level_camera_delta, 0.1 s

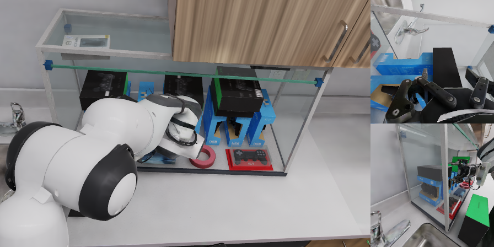R -189 687 729, -89 0 46, 0 -100 1, 82. Camera 923, 7 71 70, 100 -10 0

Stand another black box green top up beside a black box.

R477500514500501500499
